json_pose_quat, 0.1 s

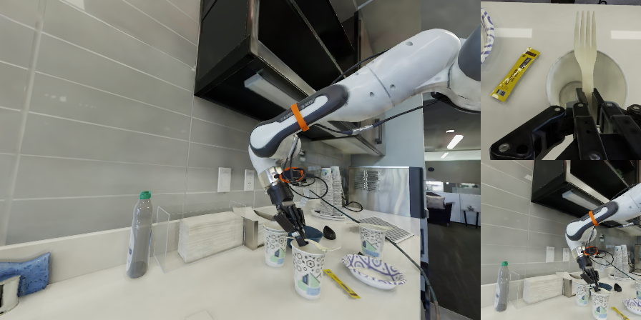R 539 19 121, -54 -2 -84, -4 100 0, 10. Camera 318 452 298, 76 -65 8, -65 -75 6
{"arm": {"position": [0.539, 0.019, 0.121], "rotation": [0.284, 0.020, -0.959, 0.004], "gripper": 0.010}}

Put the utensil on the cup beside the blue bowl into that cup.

{"arm": {"position": [0.538, 0.019, 0.149], "rotation": [0.214, 0.020, -0.977, 0.004], "gripper": 0.000}}
